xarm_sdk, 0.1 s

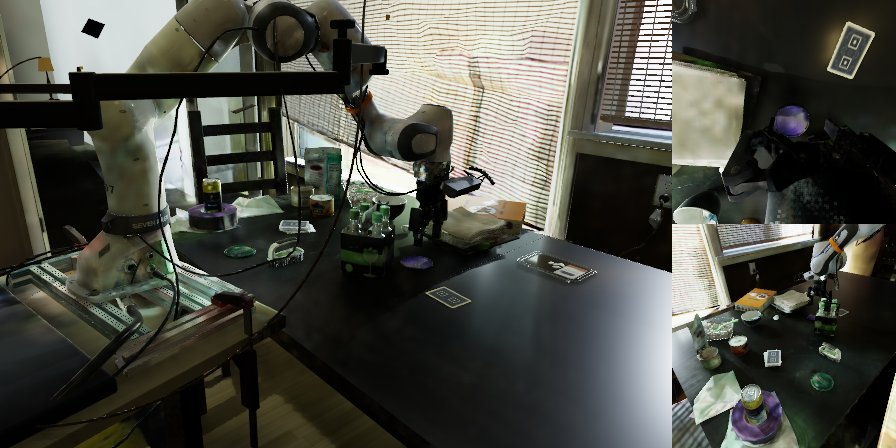R 585 -348 74, -3 -2 -100, -100 1 3, 87. Camera -488 -931 545, 73 60 -33, 64 -77 1
arm.set_servo_cartesian([584.5, -348.5, 74.1, 178.5, -1.3, -90.5])
arm.set_gripper_position(846)

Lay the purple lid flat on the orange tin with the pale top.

arm.set_servo_cartesian([591.6, -350.6, 66.2, 179.6, 0.0, -89.4])
arm.set_gripper_position(849)
